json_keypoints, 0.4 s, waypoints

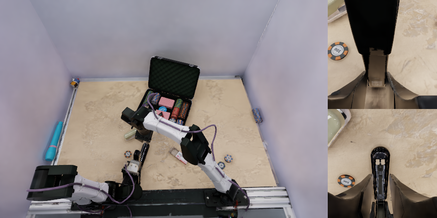R 274 75 72, 22 -7 -97, -28 -96 1, 24. L 150 112 37, 91 -27 -30, -29 -96 0, 24. Camera -147 -5 1000, 55 -2 -83, -3 -100 1
{"right": {"points": [248.0, 83.7, 188.3, 280.6, 96.2, 71.4, 268.2, 53.6, 71.8]}, "left": {"points": [40.3, 144.8, 73.0, 143.6, 91.1, 37.0, 156.2, 132.8, 37.0]}}

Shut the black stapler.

{"right": {"points": [216.0, -41.2, 216.0, 248.8, -28.9, 99.1, 236.3, -72.0, 99.6]}, "left": {"points": [42.1, 145.9, 75.4, 146.9, 104.3, 33.2, 152.7, 123.4, 33.5]}}
